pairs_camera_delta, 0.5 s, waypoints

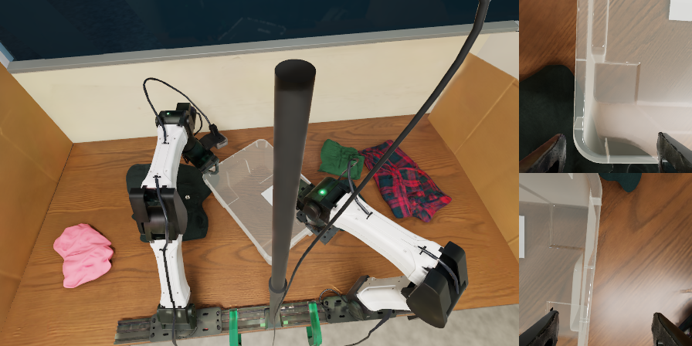R 168 150 784, 20 36 91, 67 63 -40, 57. L -164 -22 920, 30 44 85, 66 54 -52, 58. Camera 925, -3 -56 -82

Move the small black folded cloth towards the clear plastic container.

R: position x=-10 y=+0 z=+8 rotation rx=+2.3 ry=+3.1 rz=+1.9 grip=-1 | L: position x=+15 y=-21 z=+23 rotation rx=+2.9 ry=+2.9 rz=+0.8 grip=-1
